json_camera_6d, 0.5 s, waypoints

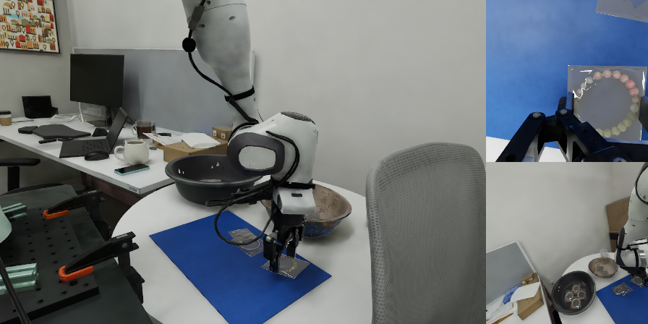R 93 234 680, -4 95 30, 67 -20 72, 65. Camera 447, 5 -95 -30
{"arm": {"position": [0.093, 0.234, 0.680], "rotation": [-0.744, -0.236, 0.626, 0.667, -0.199, 0.718], "gripper": 0.065}}

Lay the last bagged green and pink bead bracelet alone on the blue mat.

{"arm": {"position": [0.094, 0.242, 0.686], "rotation": [-0.760, -0.232, 0.607, 0.648, -0.199, 0.735], "gripper": 0.032}}
